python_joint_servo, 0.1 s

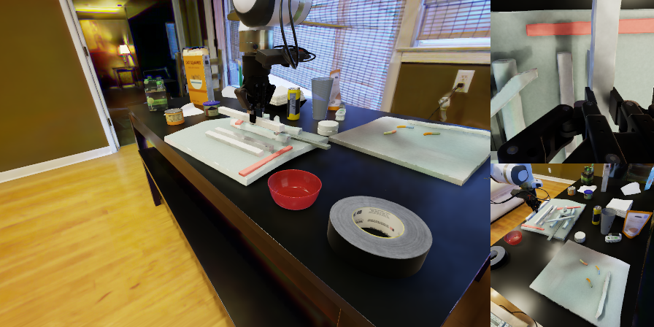R joints 4 39 2 -93 1 134 4, 691 74 143, 1 4 -100, -2 100 4, 18. Camera 180 503 337, 71 -53 -46, -62 -78 -6
arm.servo_j([0.069, 0.682, 0.027, -1.631, 0.017, 2.337, 0.069])
arm.gripper.move(0.018)

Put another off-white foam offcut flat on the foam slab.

arm.servo_j([0.128, 0.875, 0.010, -1.345, -0.015, 2.230, 0.127])
arm.gripper.move(0.000)
